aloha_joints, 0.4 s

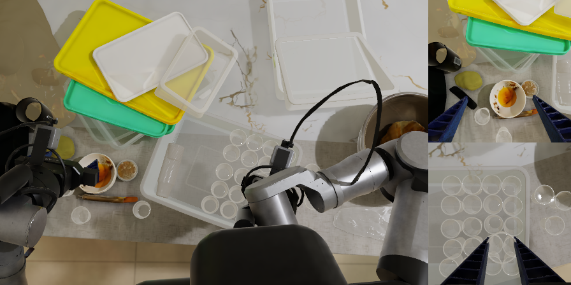R joints -69 -43 71 -140 -53 109 40, 255 -117 108, 34 -15 -93, -39 -92 0, 40. L joints -3 39 26 -138 53 101 86, 346 324 174, 55 -14 -82, -26 -97 -1, 103. Camera 140 23 1068, 23 -2 -97, -8 -100 0
[-0.058, 0.673, 0.452, -2.414, 0.921, 1.769, 1.505, 1.00, -1.210, -0.752, 1.246, -2.448, -0.925, 1.894, 0.699, 0.39]

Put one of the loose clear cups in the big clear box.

[-0.058, 0.673, 0.452, -2.414, 0.921, 1.769, 1.505, 1.00, -1.396, -0.429, 1.326, -2.191, -0.949, 1.805, 0.535, 0.37]
